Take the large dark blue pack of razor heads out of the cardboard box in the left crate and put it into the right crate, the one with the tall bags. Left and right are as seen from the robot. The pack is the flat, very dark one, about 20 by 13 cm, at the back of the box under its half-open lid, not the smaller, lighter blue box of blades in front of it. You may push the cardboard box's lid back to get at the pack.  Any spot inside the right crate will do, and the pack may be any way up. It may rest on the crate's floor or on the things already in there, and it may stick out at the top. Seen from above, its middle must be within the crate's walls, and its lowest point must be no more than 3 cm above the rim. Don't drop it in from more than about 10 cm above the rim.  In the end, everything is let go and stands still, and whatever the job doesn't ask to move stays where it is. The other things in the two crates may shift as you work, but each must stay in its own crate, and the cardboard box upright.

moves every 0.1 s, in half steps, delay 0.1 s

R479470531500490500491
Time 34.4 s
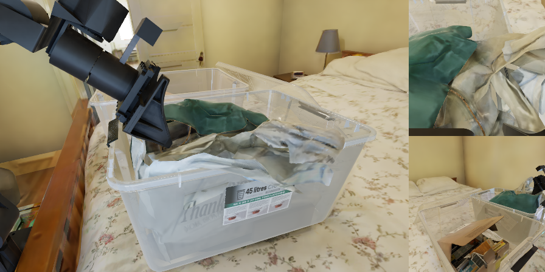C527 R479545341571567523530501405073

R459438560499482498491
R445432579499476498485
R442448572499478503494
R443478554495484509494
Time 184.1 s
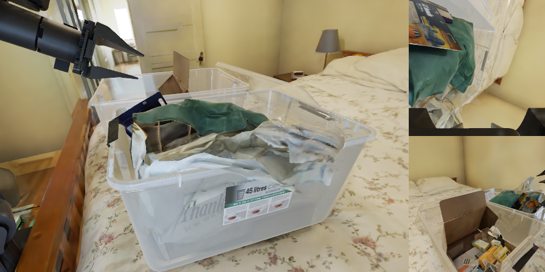C527 R468516356578548540534413537040

R502478505512500492500
R502480504508500494500
R501484502506500495500
R500490500
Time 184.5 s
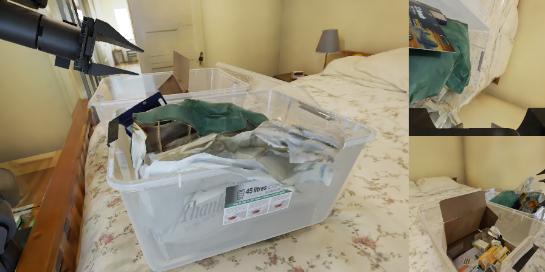C527 R469514357579544542532411533040

R500494500
hold
hold
hold
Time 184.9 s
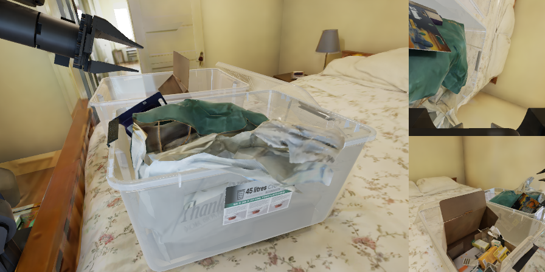C527 R469513357580543542531410532040

hold
hold
hold
hold
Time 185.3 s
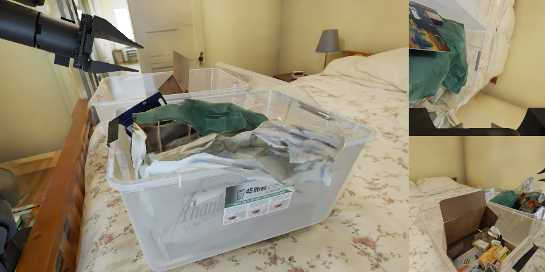C527 R469513357580543542531410532040

hold
hold
hold
hold
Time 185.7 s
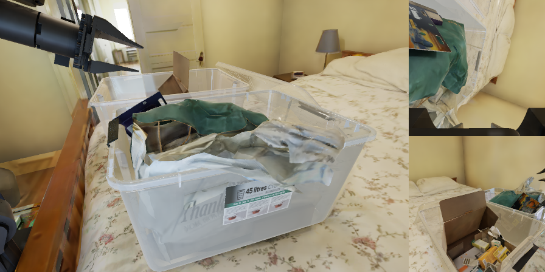C527 R469513357580543542531410532040

hold
hold
hold
hold
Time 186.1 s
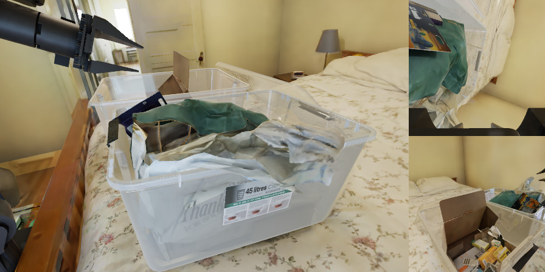C527 R469513357580543542531410532040

done
